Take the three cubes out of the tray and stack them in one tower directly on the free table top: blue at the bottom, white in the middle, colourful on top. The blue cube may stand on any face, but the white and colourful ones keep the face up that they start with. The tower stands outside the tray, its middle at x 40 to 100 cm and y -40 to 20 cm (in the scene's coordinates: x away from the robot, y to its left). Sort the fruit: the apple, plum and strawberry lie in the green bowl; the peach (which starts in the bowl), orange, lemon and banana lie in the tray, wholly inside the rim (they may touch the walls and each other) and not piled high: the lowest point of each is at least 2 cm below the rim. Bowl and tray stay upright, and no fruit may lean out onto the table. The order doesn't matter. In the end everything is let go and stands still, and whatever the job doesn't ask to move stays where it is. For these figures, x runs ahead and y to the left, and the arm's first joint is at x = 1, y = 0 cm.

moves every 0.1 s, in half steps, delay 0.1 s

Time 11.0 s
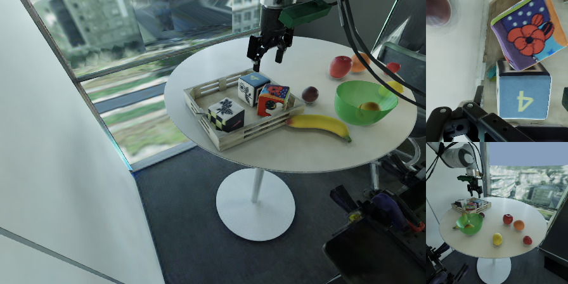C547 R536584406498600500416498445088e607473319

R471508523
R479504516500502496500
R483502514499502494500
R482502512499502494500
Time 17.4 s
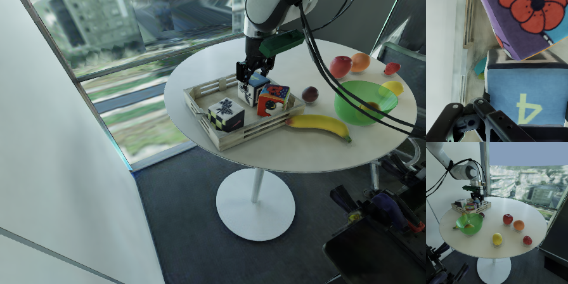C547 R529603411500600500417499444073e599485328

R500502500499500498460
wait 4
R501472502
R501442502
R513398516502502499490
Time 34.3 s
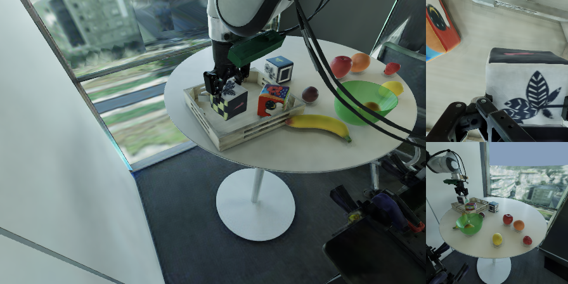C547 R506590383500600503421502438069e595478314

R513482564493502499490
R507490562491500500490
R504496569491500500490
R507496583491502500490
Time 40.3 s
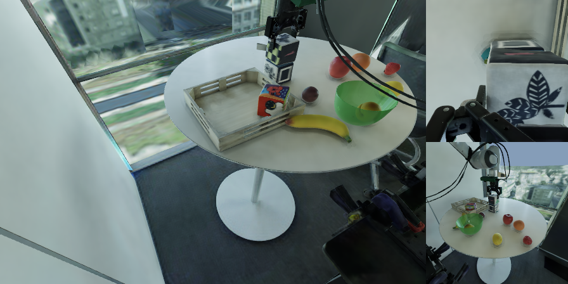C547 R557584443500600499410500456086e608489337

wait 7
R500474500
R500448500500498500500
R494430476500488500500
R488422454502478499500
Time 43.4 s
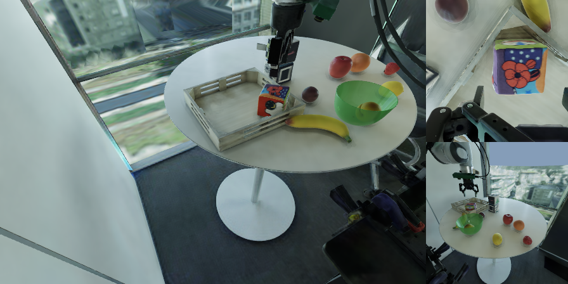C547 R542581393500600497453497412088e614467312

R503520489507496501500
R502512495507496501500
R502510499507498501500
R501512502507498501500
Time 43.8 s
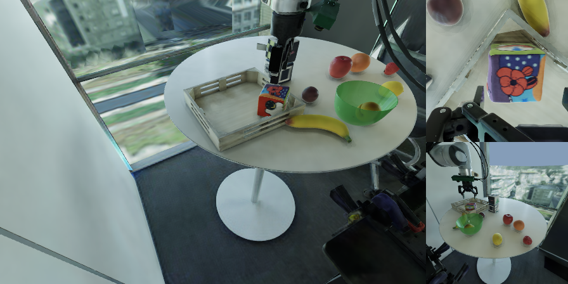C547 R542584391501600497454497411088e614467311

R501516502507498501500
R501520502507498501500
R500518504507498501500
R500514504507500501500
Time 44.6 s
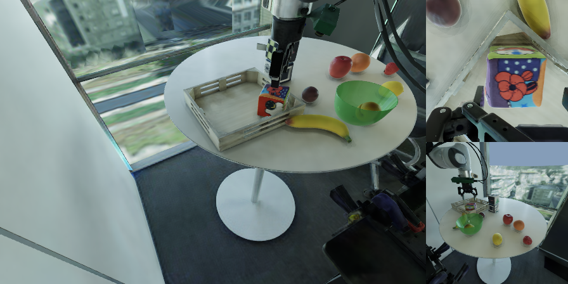C547 R543587390500600497455498411088e613467311

R498506505
R500504504
R502502503
hold
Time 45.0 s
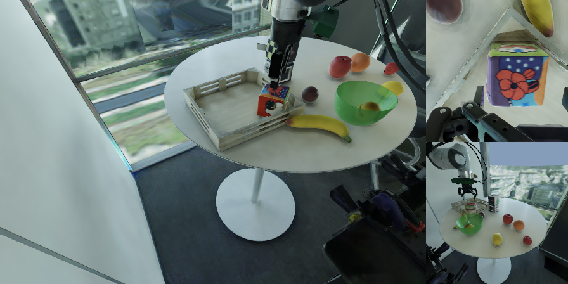C547 R542587391500600499455499410088e613467311

hold
hold
hold
hold
R497520504
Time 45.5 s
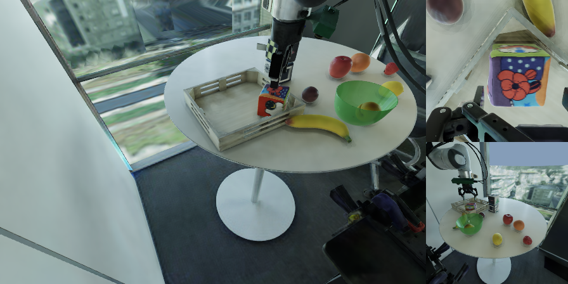C547 R543587391500600500455500411088e613467311

R494540506
R494556506500502500500
R496560505
R497554504
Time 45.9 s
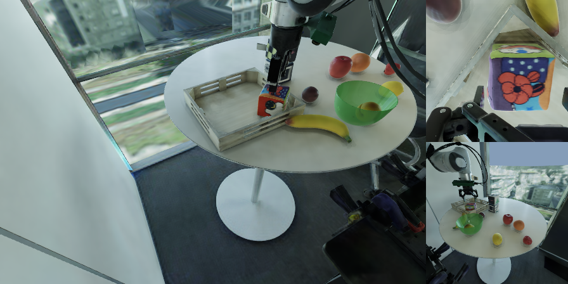C547 R542592392500600500455500411088e612468313

R497542504
R497530504
R499524503
R499518503
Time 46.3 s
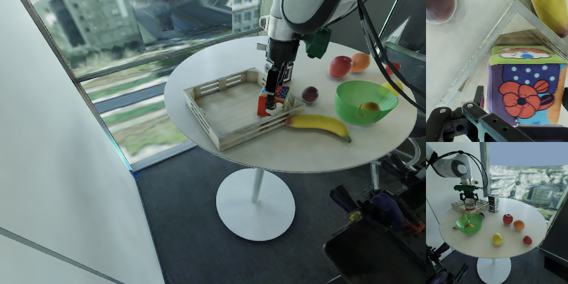C547 R542599392500600500454500411088e610471316

R500518500
R500520500
R502520499
R502516499
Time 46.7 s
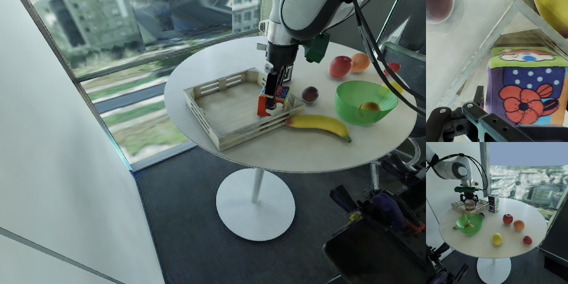C547 R542601392500600500454500411088e609472317

R500510500
R500504500
hold
hold
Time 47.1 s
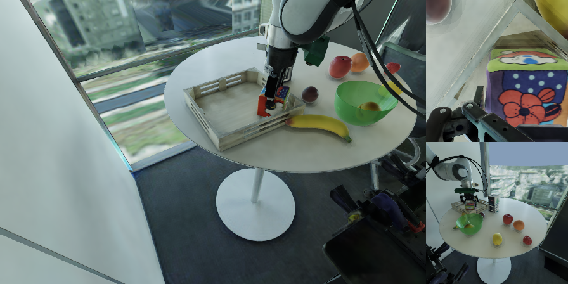C547 R542603392500600500454500411088e609472317

hold
R501500502500500500460
R501500502500500500460
R501500502500500500460
R500500500500500500460
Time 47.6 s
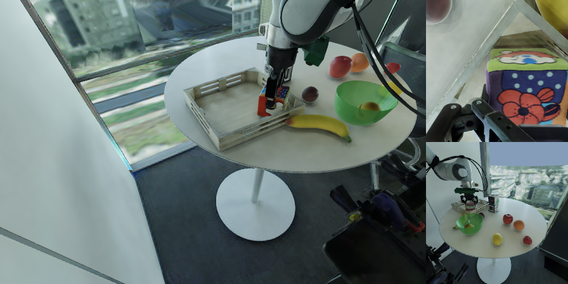C547 R542603392500600500454500411073e609472317

R500500500500500500460
R500500500500500500460
R500500500500500500460
hold
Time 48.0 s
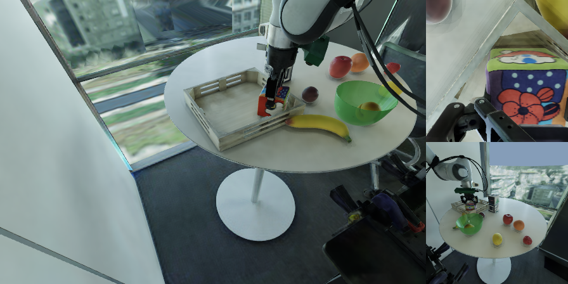C547 R542603392500600500454500411071e609472317

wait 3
R500472500
R500444500
R502398503
R504358503
R508332507498504497490
R512320509496508497490
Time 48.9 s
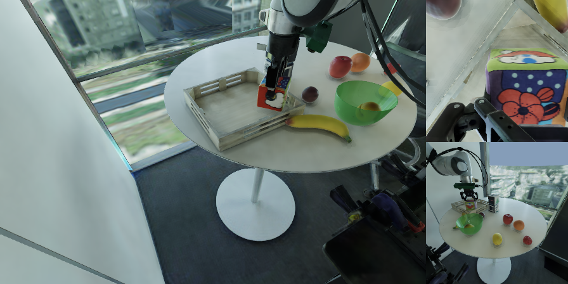C547 R541592393499600501454501411071e611469314

R516326521496520497490
R518334531496530500490
R523354554496538500490
R525370573494542501490
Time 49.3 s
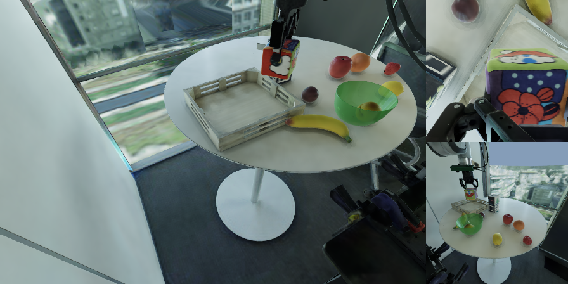C547 R544564399501600503443503418071e616465308

R526408584494538501490
R523444590492534502490
R517472591492530502490
R504492569489522501490
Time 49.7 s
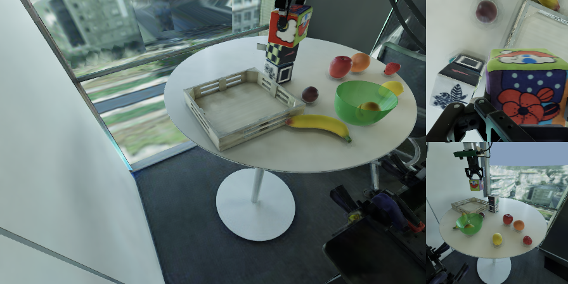C547 R550552410501600504430504429071e617465309

R499504569490520503490
R501506572490522503490
R506506584491524505490
R503504567491520505490
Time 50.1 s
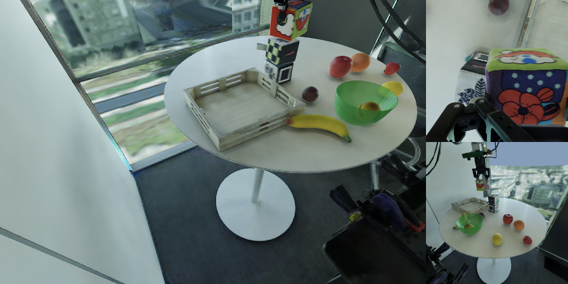C547 R553553421502600504422504438071e615469317

R505506571491520505490
R503510571491522505490
R504510573491522505490
R502510565491518505490
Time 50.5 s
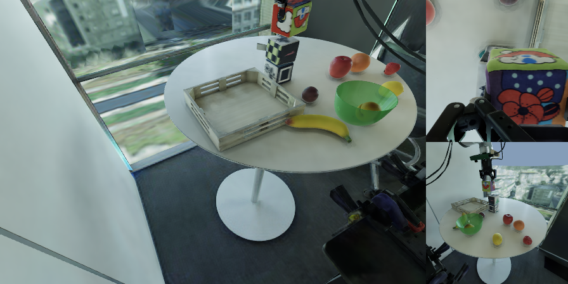C547 R556555432502600503415504447071e612475324

R497518552491514505490
R492522539492510507490
R491522528492506507490
R491520521492504507490
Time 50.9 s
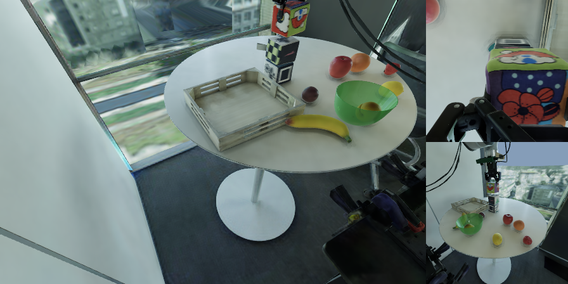C547 R558558440503600503412504453071e610481330

R491514517492504507490
R490512510494502506490
R490512506494502506490
R488512502494500506490
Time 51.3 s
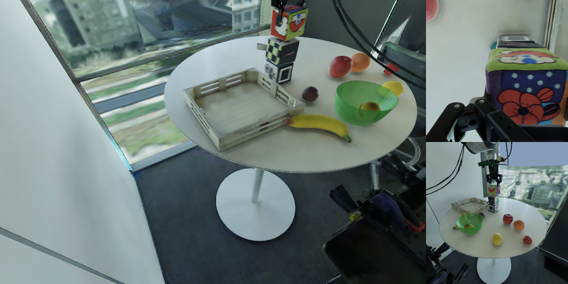C547 R558562443503600502411504455071e610483333

R488512502495500507490
R488510502495500507490
R488506502495500507490
R488502502495500507490
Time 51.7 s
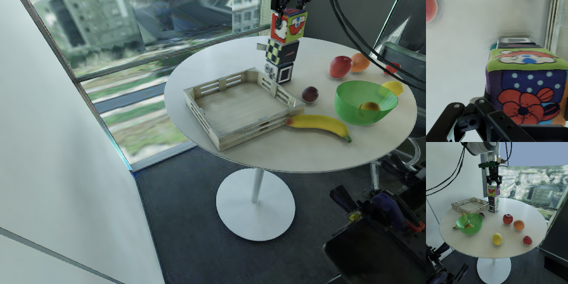C547 R558564443504600501411504455071e609484333

R488500502497500506490
R488500502498500508490
R488500502498500508490
R488500502495500507490
R490500503497500506490
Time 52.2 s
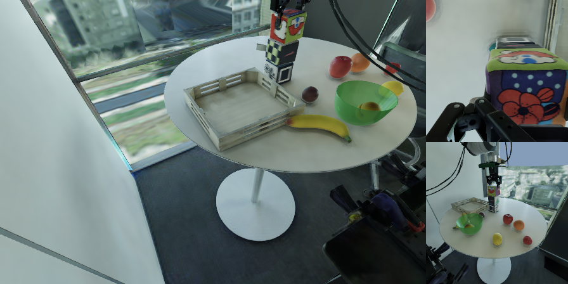C547 R558564442503600501410503456071e609484333

R495500503
hold
hold
R496498497
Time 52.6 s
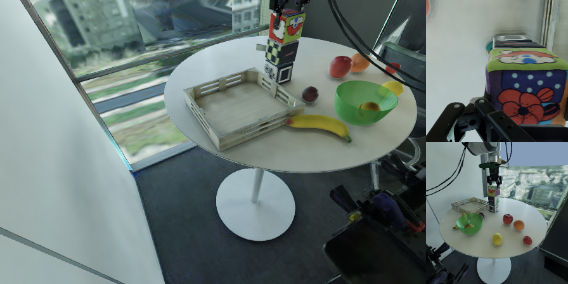C547 R557564443500600501410500457071e609485334

R498498497
R500498496
R502498495
R503498496
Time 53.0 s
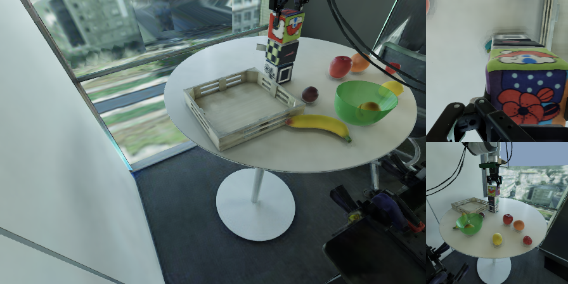C547 R557564443500600500410500456071e609485334

hold
hold
hold
hold
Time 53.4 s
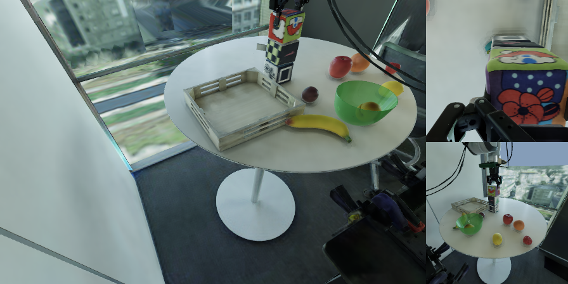C547 R557564443500600500411500455071e609485334

R500500500500500500517
R500500500500500500517
R500500500500500500517
R500500500500500500511
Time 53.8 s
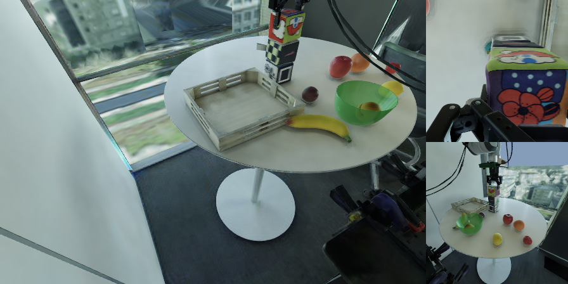C547 R557564443500600500411500455086e609485334

hold
hold
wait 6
R500472500
R502444499
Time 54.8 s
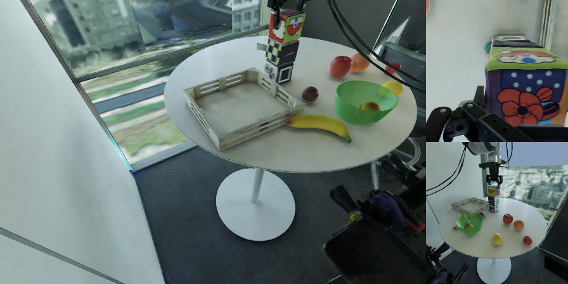C547 R557564443500600500411500455088e609485334

R505418481500492500500
R508404461500486500500
R515428432500478500500
R521454410502472499500
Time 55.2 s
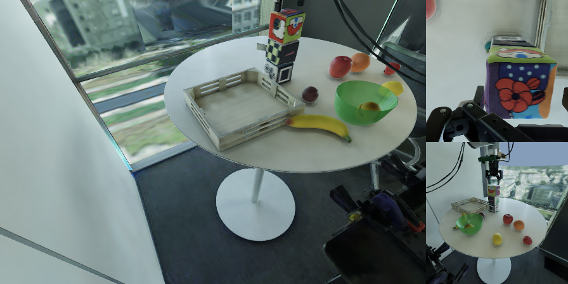C547 R557554441500600499413499451088e610483332

R529484392501470497500
R528500411501478497500
R533516411503478498478
R534526408505474497478
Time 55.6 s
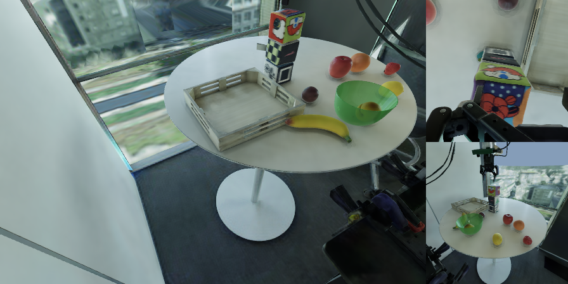C547 R558549430499600497420498441087e614475325

R535536398505470497481
R532528414507478496491
R534528413508478498500
R536530409508474498500
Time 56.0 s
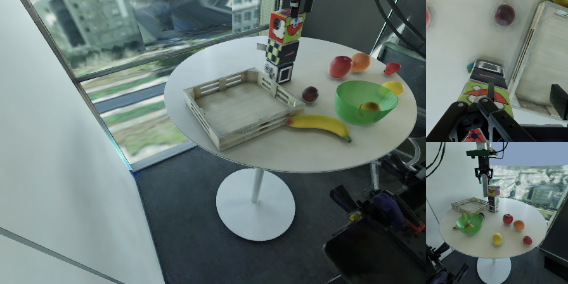C547 R560553420499600496428497431066e618469317

R538536399508470498500
R534528417508476498500
R533532415509476500500
R534534413509474500500
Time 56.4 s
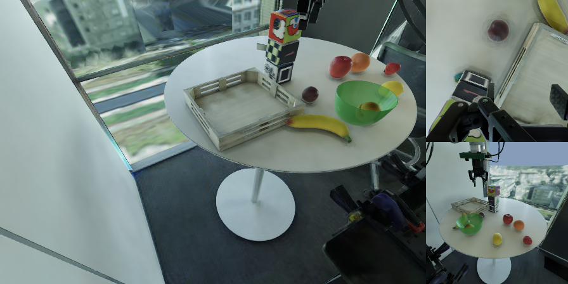C547 R562557409500600496437497422066e621464309

R535540403509472500500
R530532419509478500500
R530536419509476500500
R532542418509474500500
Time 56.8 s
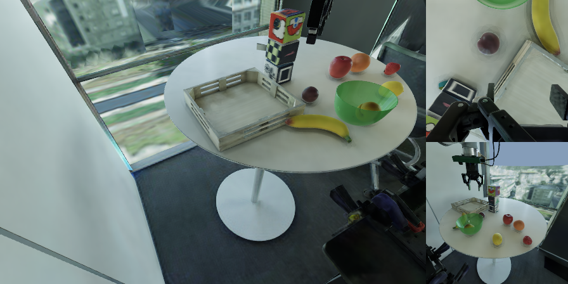C547 R565563397500600496448497414066e625460301

R533552411507470501500
R528542427507478501500
R527548430508476502500
R526552431508474502500
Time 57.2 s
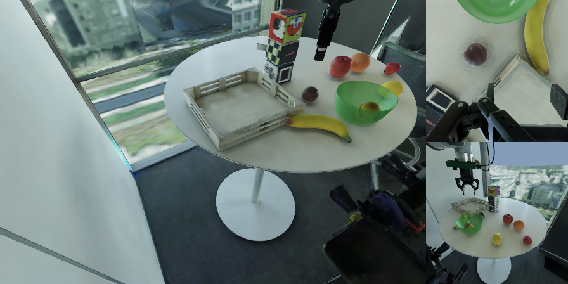C547 R567569388501600496459497409066e627459296

R526564424508470502500
R524550436508478502500
R522558440506482503500
R521562447506484503500
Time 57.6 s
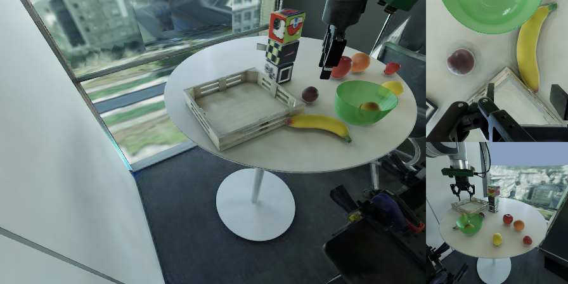C547 R569578380501600497471497404066e628458293

R519568448506486503500
R516560455506488503500
R512556464506492503500
R509550475506496503500
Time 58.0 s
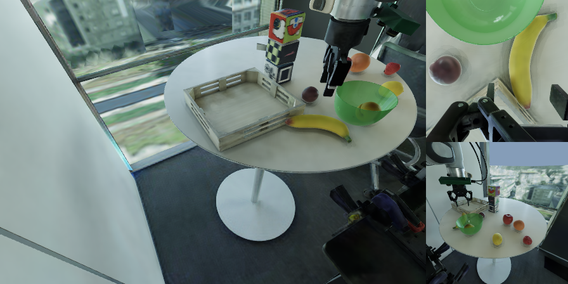C547 R571586375501600497477498403066e628458293

R505546481506498503500
R505542484
R504538486
R503528489
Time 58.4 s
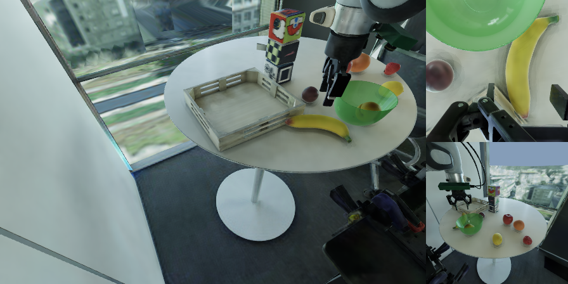C547 R571592373501600498478498402066e627458294

R503524489
R504524491
R503526489
R503528489
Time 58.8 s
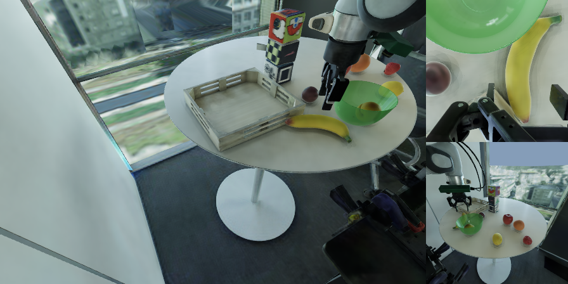C547 R571594373501600498478499402066e626459296

R503524489
R502518492
R502512492
R502508492
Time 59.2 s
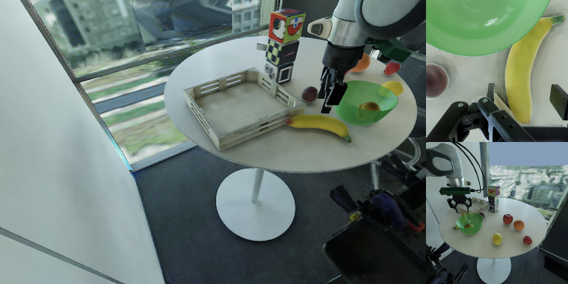C547 R571597372501600498478498402066e625459297

R502508492
R502508492
R504506491
R506504494
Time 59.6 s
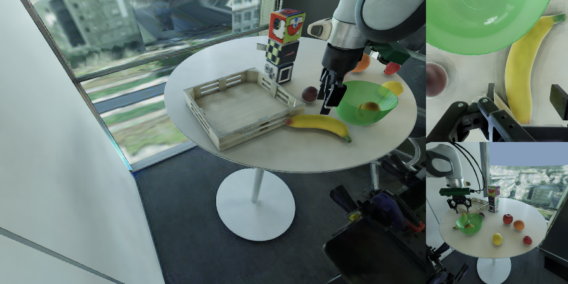C547 R571598372500600499479499402066e625459297

R507498496
R506494499
R504492500
R503492501
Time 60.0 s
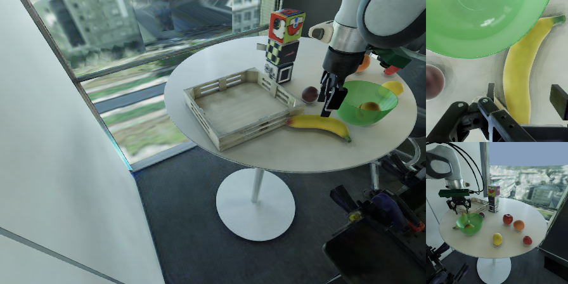C547 R571599371500600500479500402066e625459297

R502494499
hold
hold
hold
